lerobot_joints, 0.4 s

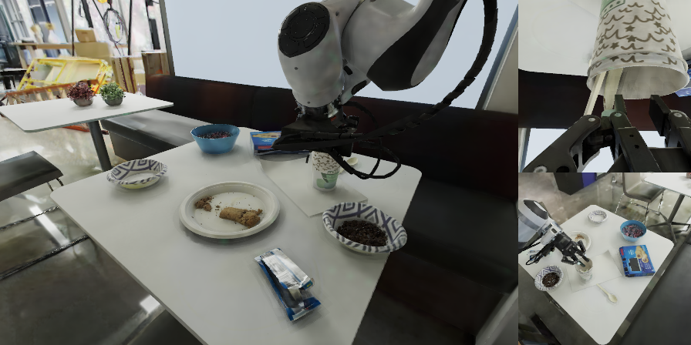R joints 40 31 -36 -133 -65 143 146, 503 -115 146, 14 -76 -64, 98 18 -1, 30. Camera 268 471 345, 55 -70 -45, -79 -62 0
{"j1.pos": 39.6, "j2.pos": 31.3, "j3.pos": -35.8, "j4.pos": -132.8, "j5.pos": -64.9, "j6.pos": 142.6, "j7.pos": 145.8, "grip.pos": 34}

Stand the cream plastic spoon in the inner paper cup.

{"j1.pos": 28.6, "j2.pos": 17.0, "j3.pos": -34.1, "j4.pos": -131.5, "j5.pos": -44.7, "j6.pos": 144.8, "j7.pos": 115.5, "grip.pos": 64}
